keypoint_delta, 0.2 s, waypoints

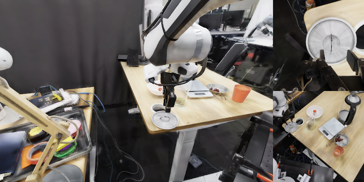R 128 335 468, 0 100 -1, 2 1 100, 46. Camera 411, 0 48 88, 100 1 0

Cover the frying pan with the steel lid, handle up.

R501503499501500504500500495
